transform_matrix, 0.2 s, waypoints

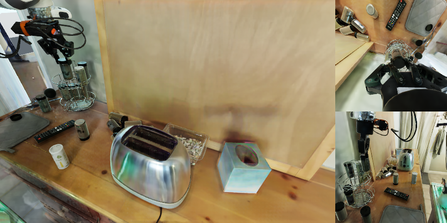R 524 175 278, 16 9 -98, -37 93 3, 45. Camera 81 -555 536, 74 34 -57, 45 -89 5
matrix: -0.916 -0.369 0.157 0.524 -0.359 0.929 0.092 0.175 -0.180 0.028 -0.983 0.278; gripper: 0.045

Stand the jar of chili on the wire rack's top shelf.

matrix: -0.923 -0.352 0.153 0.530 -0.348 0.936 0.053 0.170 -0.162 -0.004 -0.987 0.274; gripper: 0.005
